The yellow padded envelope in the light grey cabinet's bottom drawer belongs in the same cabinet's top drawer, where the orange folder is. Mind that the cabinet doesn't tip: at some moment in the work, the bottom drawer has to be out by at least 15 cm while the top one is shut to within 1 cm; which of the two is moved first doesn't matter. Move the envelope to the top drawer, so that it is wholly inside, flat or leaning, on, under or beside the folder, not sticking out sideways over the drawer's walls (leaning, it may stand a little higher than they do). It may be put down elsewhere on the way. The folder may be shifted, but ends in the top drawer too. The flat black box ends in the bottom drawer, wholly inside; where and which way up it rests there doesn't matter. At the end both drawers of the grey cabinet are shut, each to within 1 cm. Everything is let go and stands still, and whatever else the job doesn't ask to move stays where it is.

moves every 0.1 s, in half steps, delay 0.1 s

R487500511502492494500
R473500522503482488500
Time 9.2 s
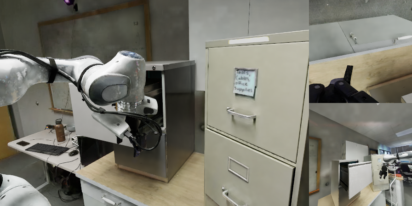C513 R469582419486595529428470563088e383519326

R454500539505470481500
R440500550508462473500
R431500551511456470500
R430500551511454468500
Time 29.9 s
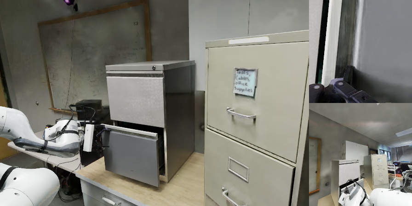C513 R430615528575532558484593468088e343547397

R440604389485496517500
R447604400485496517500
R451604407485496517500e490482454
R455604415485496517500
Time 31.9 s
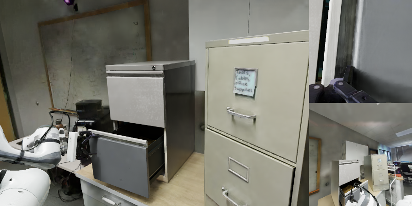C513 R418615508575530559485594471088e336545374

R450604405479496521500
R441604392479494521500
R449604402478496521500
R453604410478496521500
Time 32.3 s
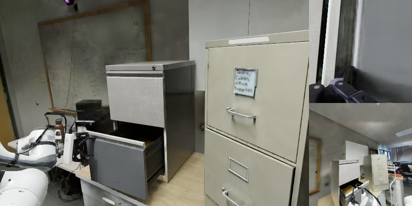C513 R415615503575530559485595471088e336545369

R455604415478496521500
R451604403478496521500
R453604408478496521500
R456604413478494521500
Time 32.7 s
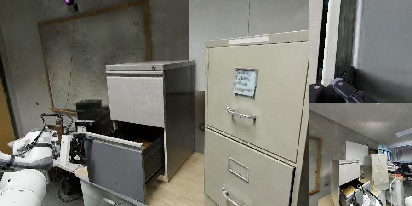C513 R413615500576529559485595472088e336544365

R452604405478494521500
R449604402478494521500
R451604407478496521500
R452604405476496520500
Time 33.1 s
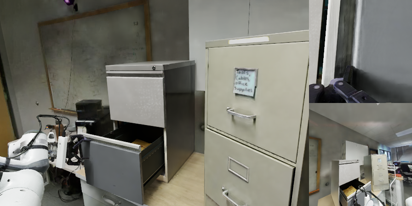C513 R411615496575529559485595472088e337543360

R457604415476496520500
R457604415476494520500
R459604416476494520500
R457604415476494520500
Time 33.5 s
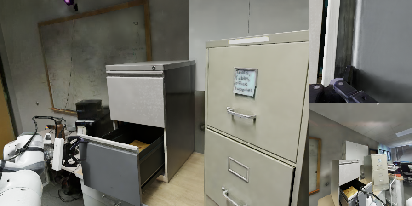C513 R408615493576529559485595473088e338542356

R457604415476494520500
R457604415474494520500
R459604416474494520500
R461604418474494520500
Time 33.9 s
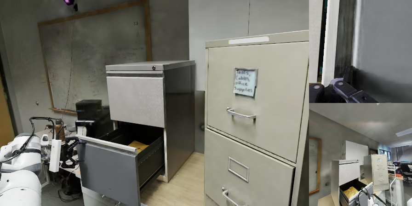C513 R407615490575529559485595473088e339541352

R463604423474494520500
R466604428474494520500
R469604433474494518500
R470604436474494518500
